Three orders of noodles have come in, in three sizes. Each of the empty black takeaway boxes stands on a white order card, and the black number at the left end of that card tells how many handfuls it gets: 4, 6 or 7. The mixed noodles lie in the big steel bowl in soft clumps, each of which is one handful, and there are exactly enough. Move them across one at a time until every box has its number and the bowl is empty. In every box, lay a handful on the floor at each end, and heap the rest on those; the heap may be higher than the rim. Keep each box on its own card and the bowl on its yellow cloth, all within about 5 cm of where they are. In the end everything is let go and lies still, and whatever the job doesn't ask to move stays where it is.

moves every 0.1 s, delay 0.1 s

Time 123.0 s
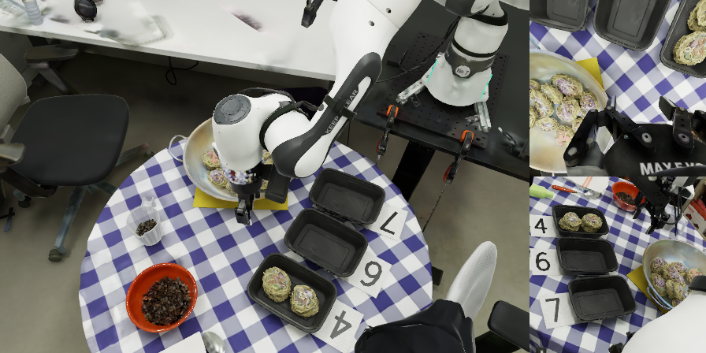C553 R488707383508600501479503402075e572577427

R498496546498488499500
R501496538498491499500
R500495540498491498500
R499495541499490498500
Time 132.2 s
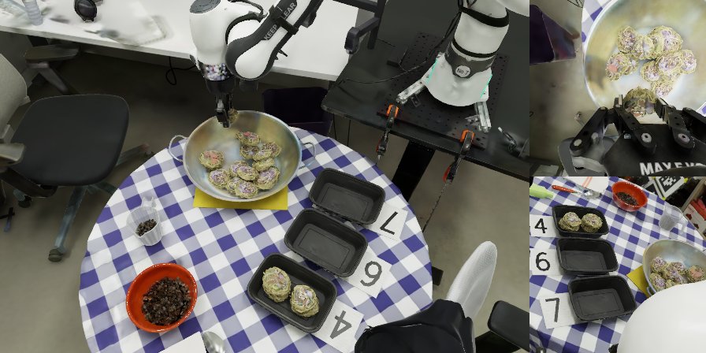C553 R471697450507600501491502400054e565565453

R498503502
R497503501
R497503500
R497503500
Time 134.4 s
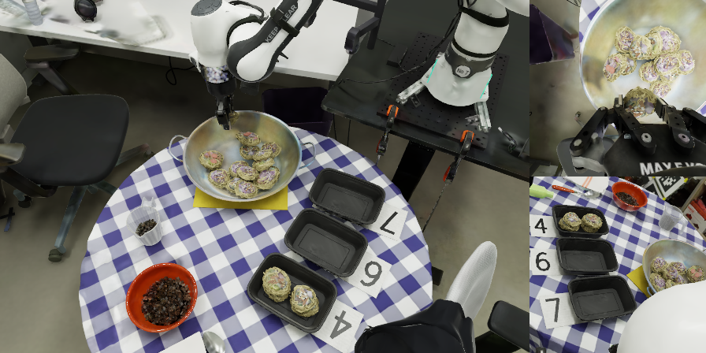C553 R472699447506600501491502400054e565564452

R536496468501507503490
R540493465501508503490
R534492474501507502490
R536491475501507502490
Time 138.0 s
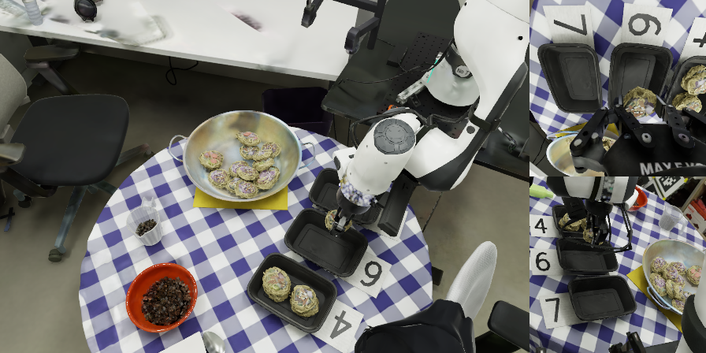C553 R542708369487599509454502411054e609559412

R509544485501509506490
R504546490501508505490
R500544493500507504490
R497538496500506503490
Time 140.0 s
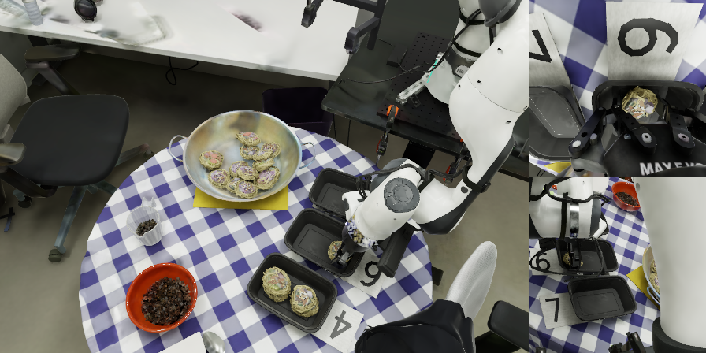C553 R544735365483598512447501415067e609581399

hold
hold
hold
hold
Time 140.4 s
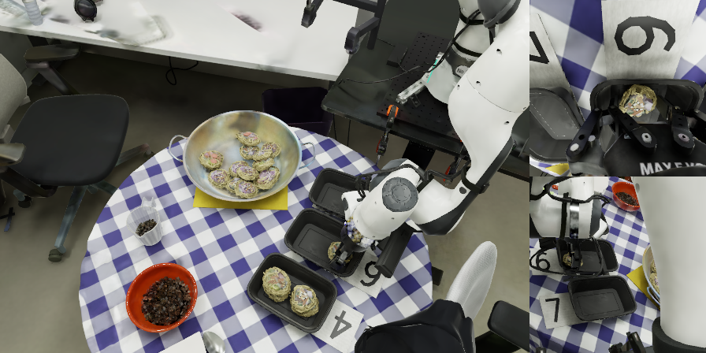C553 R544736365483598511446500416067e609581399

hold
hold
hold
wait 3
R499499502
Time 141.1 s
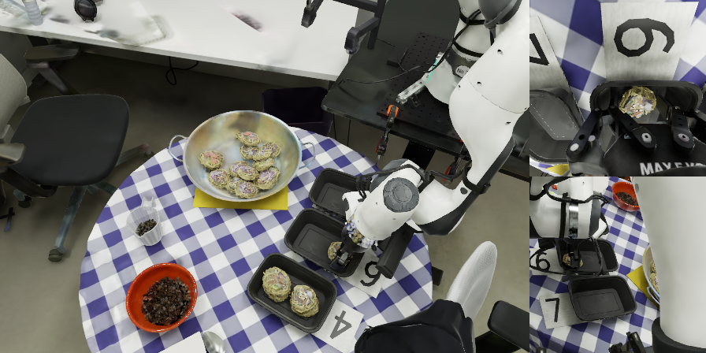C553 R544736364483598511446500416067e609581399

R499499502
R499499502
hold
hold
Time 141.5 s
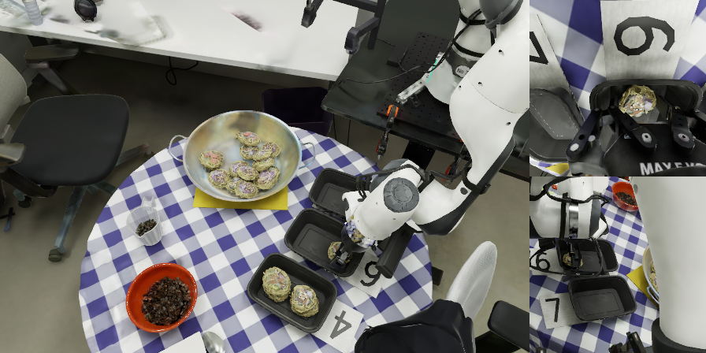C553 R544735365482598511446500416067e610582399

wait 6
R501495500
R502491500
R504485499
R506479499
R508464498
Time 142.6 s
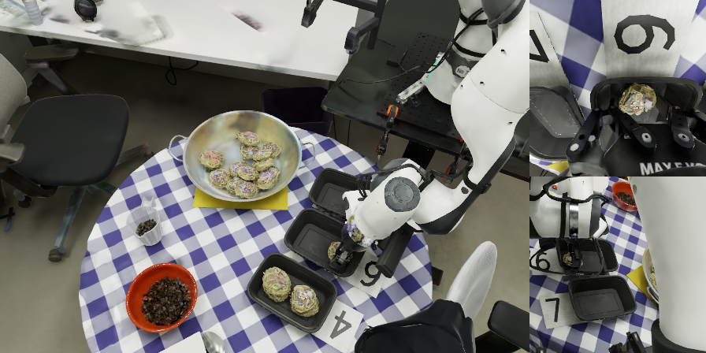C553 R544734365481598511446499416067e611580399

R509452499
R506437504500499498516
R505427510500498497516
R493429525500497496514
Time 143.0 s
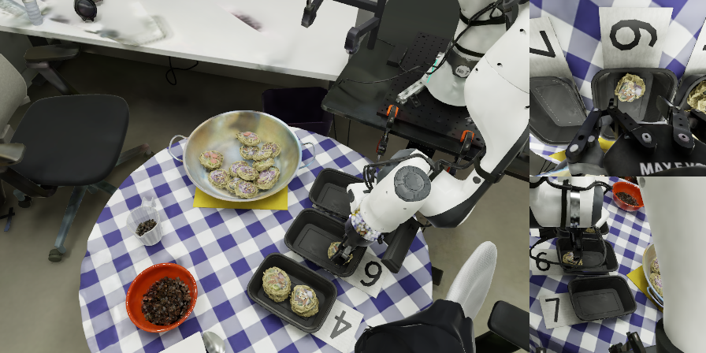C553 R543721363478597509446496416078e614571402

R483435538501495496500
R476455546501495496500
R473472547501495495500
R473486544501495496500
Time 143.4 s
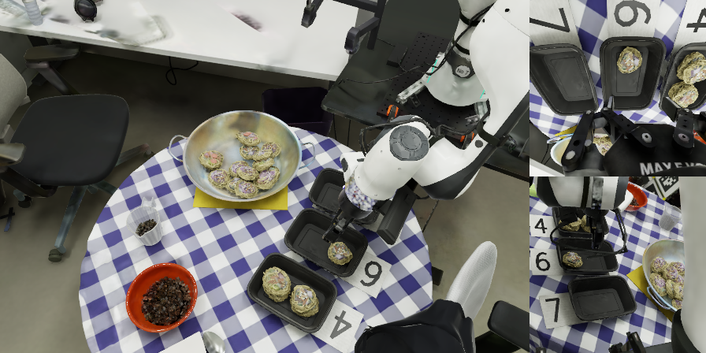C553 R536706371478597508447495415083e614560409

R481492530500495497500
R480497525500494498500
R479499523499494498500
R474501526498494498500
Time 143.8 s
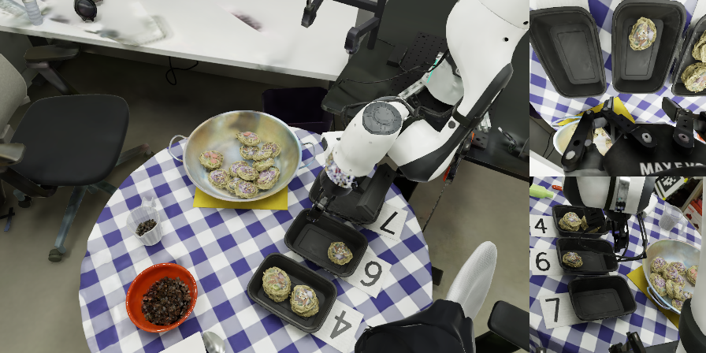C553 R528704382479597509449496414083e607557413

R479500520498495498500
R476499522498495498500
R475499522498494498500
R471499524498494499500
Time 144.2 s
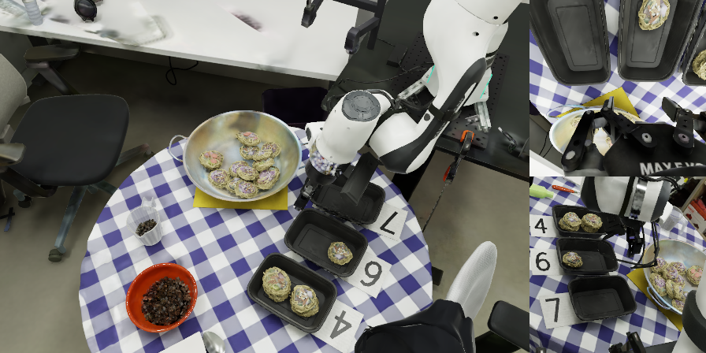C553 R520706390479597508450496413083e601557416

R477498517498495499500
R475499519498495499500
R473499519498494499500
R468500522497494499500
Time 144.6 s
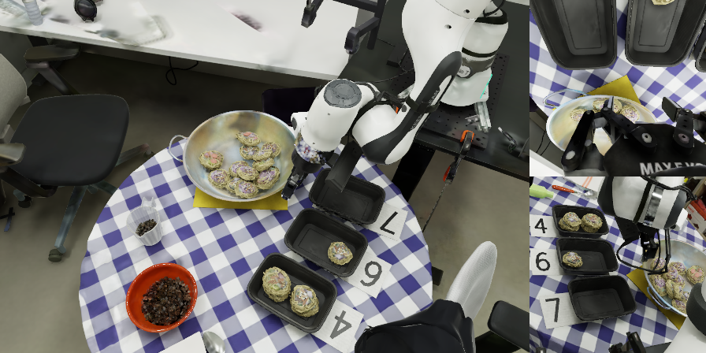C553 R512707399479597506452495412083e594558421

R473499516498494499500
R470500518498494499500
R468501519498494499500
R464502522498494499500
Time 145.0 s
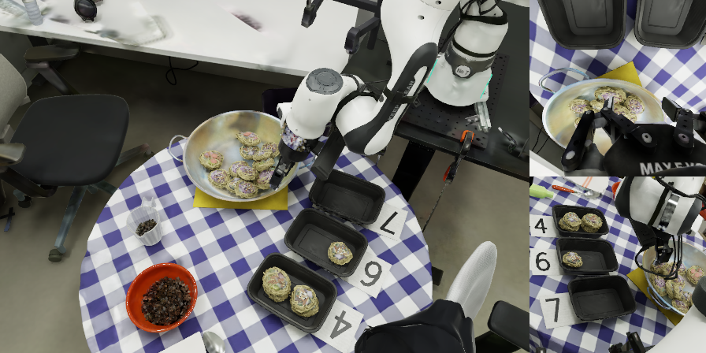C553 R506707406479598505454495411083e588558425

R471502516498495499500
R468503519498495500500
R467505520498494500500
R462507523498494500500
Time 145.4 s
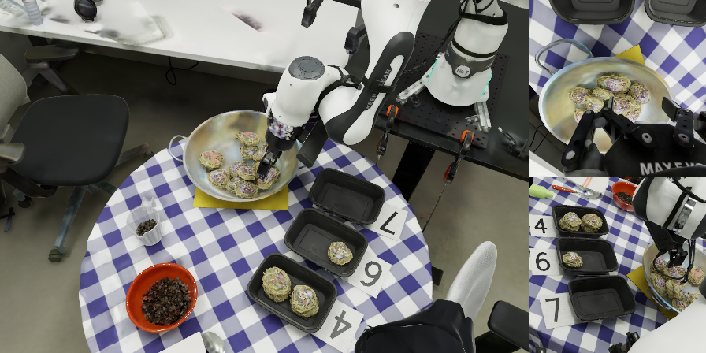C553 R497707415479598503456493411083e581559431

R469507517499494500500
R466507519499495500500
R465507520499494500500
R463507521498494500500
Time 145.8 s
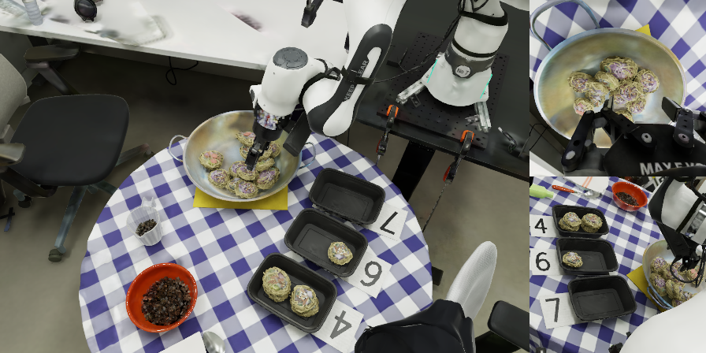C553 R490708422478598502457492410083e576560436

R468507518499495500500
R470506517499495500500
R474506513499495499500
R477506509499495499500
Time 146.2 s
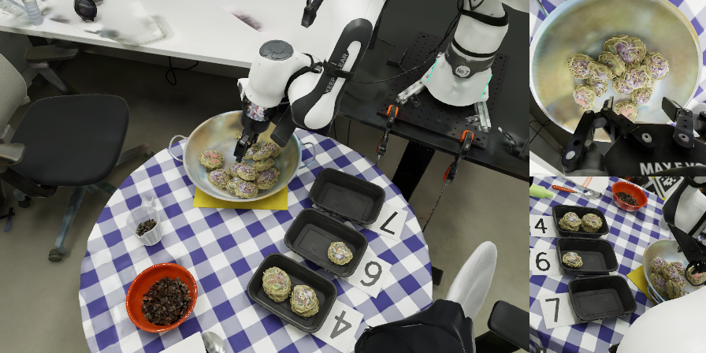C553 R481709430477597501459491409083e571563441

R479505508499495499500
R481505507499496499500
R484504506499496498500
R485504505499496498500
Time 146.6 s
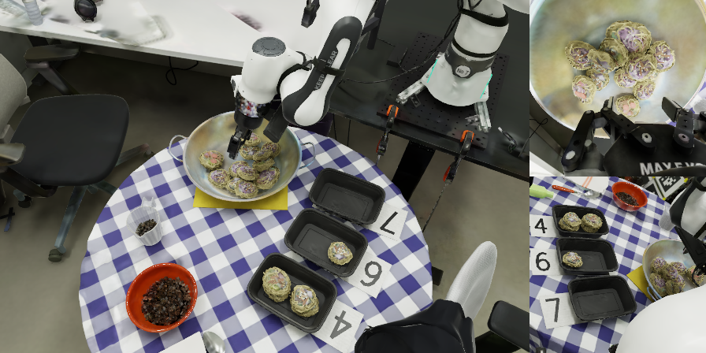C553 R477709433476597500460490409083e568565444

R486503504499496498500
R487503504499496498500
R487503505499496498500
R490503503500496497500
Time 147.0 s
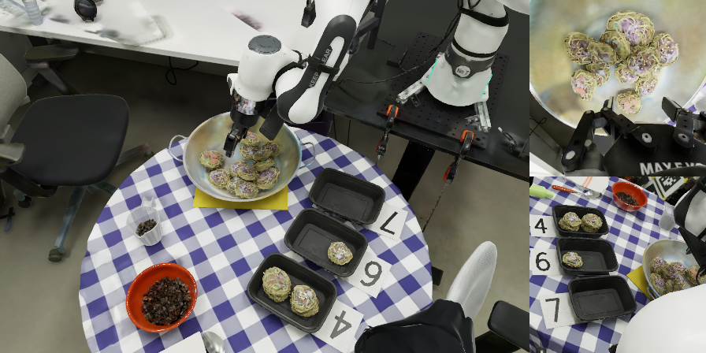C553 R475710435476597499461490409083e567566446

R492503501500496497500
R494503499500496497500
R495502498500496497500
R495502499500497497500
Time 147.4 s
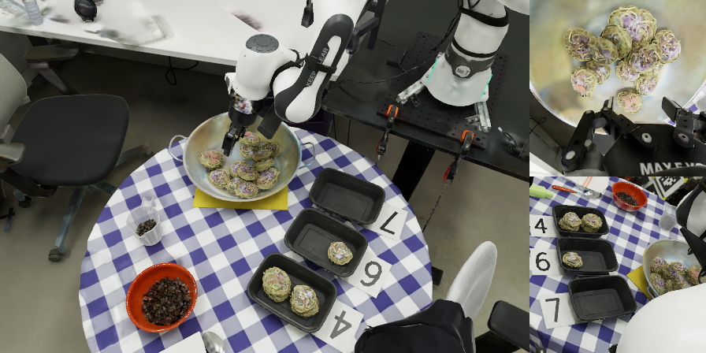C553 R474710435476597499461490408083e566566446

R495502499500497497500
R495502500499497498500
R496502500
R498502501
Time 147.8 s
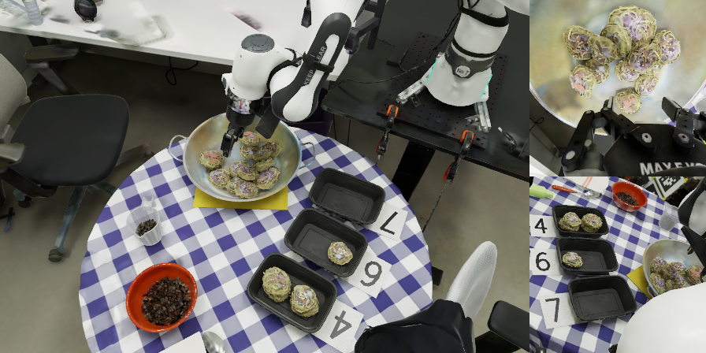C553 R473710435478598498464490407083e566567448

hold
hold
R502499498
R501499498
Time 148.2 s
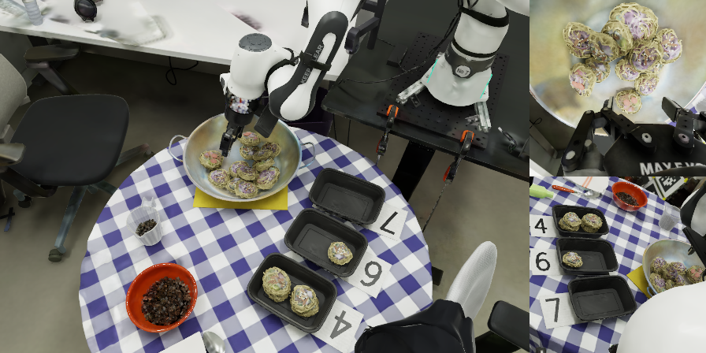C553 R473711435478598498464490407083e565567449

hold
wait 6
R506500504498507496500
R511501508496513491500
R515501511493518487500
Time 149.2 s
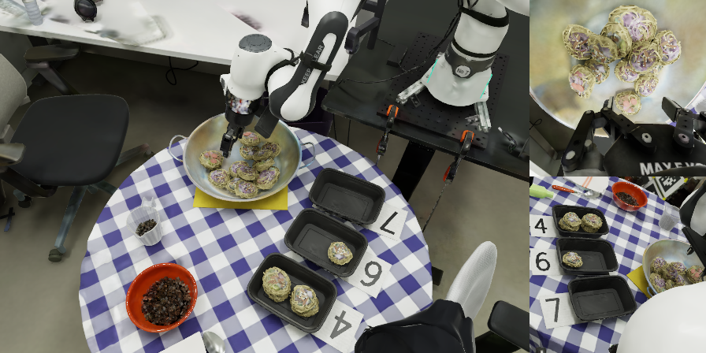C553 R474711435480598498462490408083e565567449

R515500513491521485500
R515498513490522484500
R516498511489522484500
R516499508489523484500
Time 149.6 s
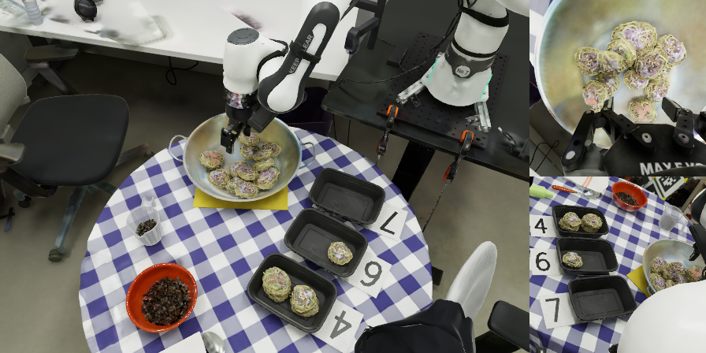C553 R479713440496600494443492418083e564567453

R517500507489523484500
R517500505489523484500
R517501505489523484500
R516503504489523484500
